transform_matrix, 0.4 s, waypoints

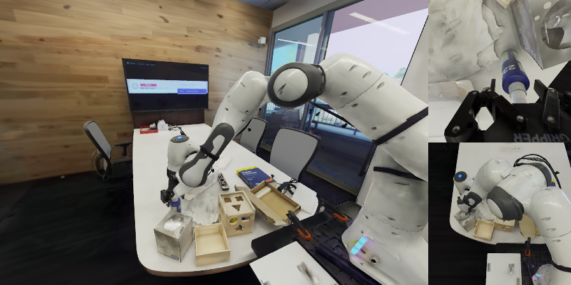R 524 487 133, 19 6 -98, -34 94 -1, 75. Camera -106 577 656, 86 -39 -34, -41 -91 2
matrix: -0.920 -0.344 0.187 0.524 -0.339 0.939 0.062 0.487 -0.197 -0.007 -0.980 0.133; gripper: 0.075

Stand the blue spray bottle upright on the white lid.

matrix: -0.918 -0.345 0.193 0.525 -0.339 0.938 0.068 0.489 -0.205 -0.003 -0.979 0.137; gripper: 0.035
